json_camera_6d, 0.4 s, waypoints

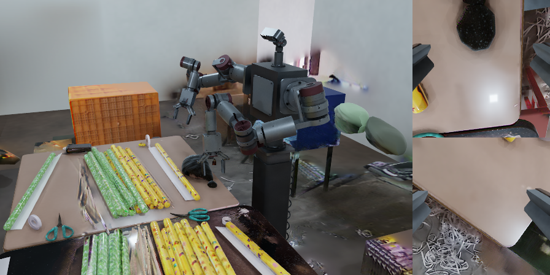R -155 -92 2331, -29 94 20, -84 -35 41, 82. L 35 176 1825, 5 96 26, 98 -10 19, 82. Camera 855, 0 -94 -34
{"right": {"position": [-0.155, -0.092, 2.331], "rotation": [-0.455, 0.052, -0.889, -0.842, -0.351, 0.411], "gripper": 0.082}, "left": {"position": [0.035, 0.176, 1.825], "rotation": [-0.211, -0.242, 0.947, 0.976, -0.105, 0.191], "gripper": 0.082}}

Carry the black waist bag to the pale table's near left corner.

{"right": {"position": [-0.155, -0.092, 2.331], "rotation": [-0.457, 0.052, -0.888, -0.841, -0.350, 0.412], "gripper": 0.082}, "left": {"position": [0.028, 0.169, 1.845], "rotation": [-0.104, -0.233, 0.967, 0.994, -0.044, 0.097], "gripper": 0.082}}
